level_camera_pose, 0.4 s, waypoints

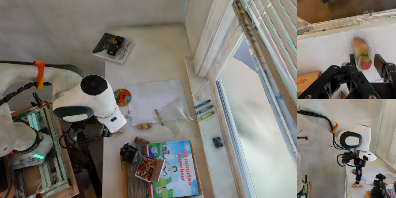R -149 803 274, -1 100 -1, 10 1 99, 38. Camera 850, 1 89 46, 100 -1 0
R463701319499600499510501599038

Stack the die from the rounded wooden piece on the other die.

R464703319500600499508501600039
